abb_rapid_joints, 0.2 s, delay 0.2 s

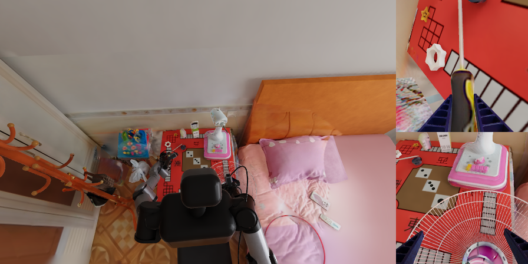R joints 47 -21 14 -143 -8 31 -88, 249 -209 228, 81 14 -57, 16 -99 -3, 103. L joints -39 26 -44 -45 5 17 101, 552 227 55, 71 -10 -69, -67 -41 -62, 29. Camera -95 -12 1511, 51 -3 -86, -9 -100 -2
T_ROB_R: MoveAbsJ [46.9,-21.0,14.3,-143.3,-7.9,31.1,-87.6], vmax, fine, tool0;
T_ROB_R: g_MoveTo 103.4;
T_ROB_L: MoveAbsJ [-38.5,26.1,-43.7,-45.3,5.0,17.5,100.9], vmax, fine, tool0;
T_ROB_L: g_MoveTo 28.6;

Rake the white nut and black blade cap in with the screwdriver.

T_ROB_L: MoveAbsJ [-37.8,24.5,-41.9,-45.0,1.4,18.1,100.0], vmax, fine, tool0;
T_ROB_L: g_MoveTo 0.0;
